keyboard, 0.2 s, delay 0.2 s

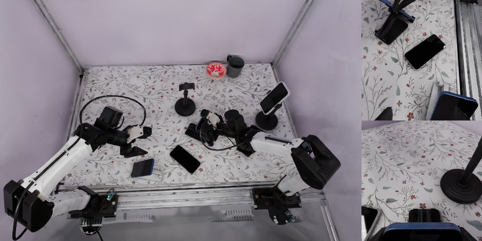R 99 858 423, -77 47 42, 48 1 88, 71. L -143 789 298, 71 70 3, 12 -7 -99, 68. Camera 971, 0 89 46, 100 -1 0

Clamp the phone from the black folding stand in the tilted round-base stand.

R> r19 w4 k1 e1 x41 L> d11 r2 w28 k2 q2 l4 x17
